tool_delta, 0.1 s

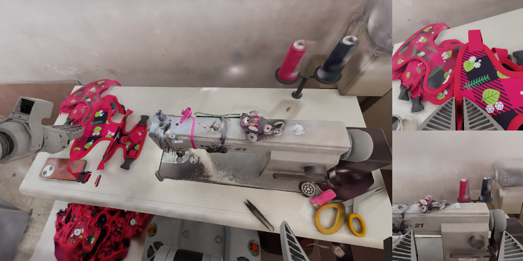R 148 308 -16, 12 35 93, 99 2 -14, 119. L -452 466 279, -10 81 57, 94 27 -23, 8. Camera 594, -12 88 46, 99 14 0

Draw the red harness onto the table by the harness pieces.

L494528514497501497492
